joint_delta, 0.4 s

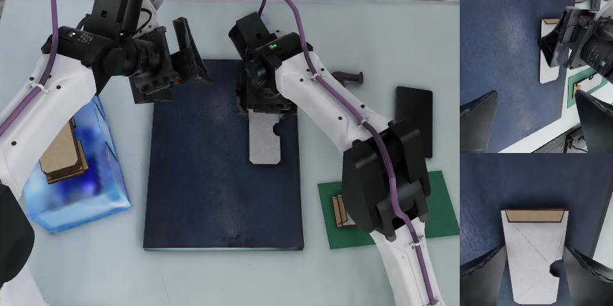R joints 31 139 121 -57 10 28, 443 -58 40, 32 -1 -95, 1 -100 2, 62. L joints -18 110 95 -40 21 -34, 421 85 177, 41 -51 -76, 3 -82 57, 84. Camera -4 2 880, 39 1 -92, 2 -100 0

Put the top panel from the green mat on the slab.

R500501506494498497488 L500500500500500500499
